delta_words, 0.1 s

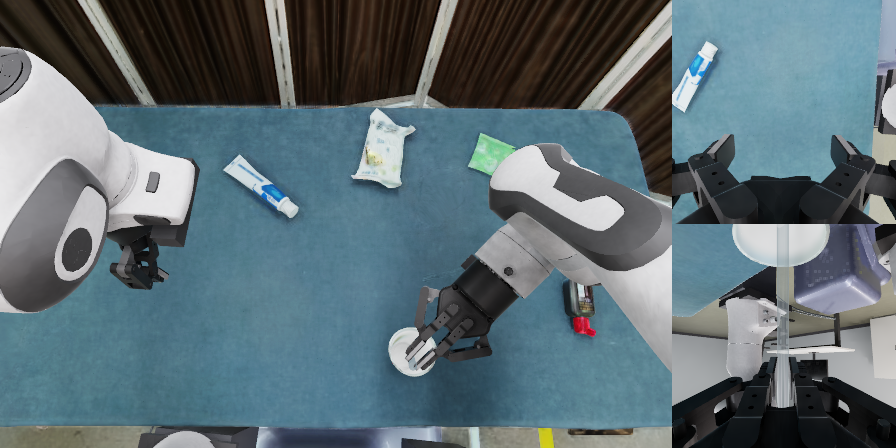R 129 646 47, -66 40 -64, 70 1 -72, 11. L -221 555 185, 3 100 0, -7 0 -100, 85. Camera 872, 1 93 36, 100 -1 0

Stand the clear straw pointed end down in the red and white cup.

R right 4 down 40 away 2 tipnear 1 ccw 2 tipright 1 close 1
